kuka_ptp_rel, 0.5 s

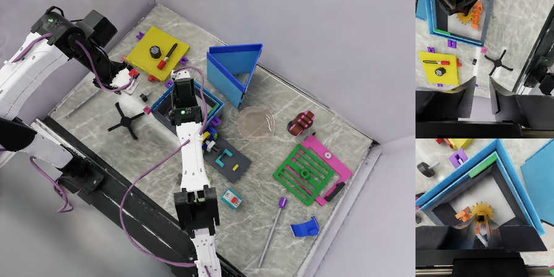R joints 44 137 120 -37 -5 -8, 417 104 82, 37 47 -80, 80 -60 1, 23. L joints 0 98 101 -88 25 81, 315 267 223, 7 -43 -90, -99 -14 -1, 35. Camera 201 -149 883, 20 15 -97, 58 -81 0

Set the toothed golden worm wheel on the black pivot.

R: PTP_REL {A1 -0.02, A2 -0.01, A3 0.11, A4 -0.13, A5 0.00, A6 -0.02}
R: GRIP(8.5)
L: GRIP(34.2)
